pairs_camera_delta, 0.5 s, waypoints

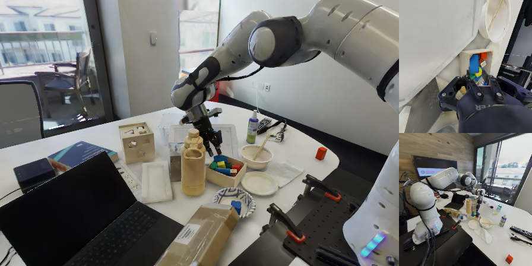R 68 87 976, 41 90 13, 71 -23 -66, 42. Camera 632, 3 -88 -47

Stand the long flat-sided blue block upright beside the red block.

position x=+5 y=+13 z=+3 rotation rx=+0.6 ry=-0.5 rz=+0.7 grip=+1
